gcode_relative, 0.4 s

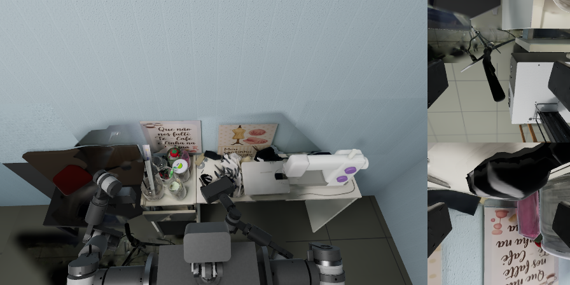R 531 -15 53, 83 39 -40, -42 91 0, 86. L 369 405 99, -2 -2 -100, -1 -100 2, 86. Camera -91 -6 1293, 57 -3 -82, -4 -100 1

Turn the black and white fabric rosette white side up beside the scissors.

T1 G91 G1 X-53.5 Y-26.3 Z23.2 A0.0 B0.0 C0.0 S86.0
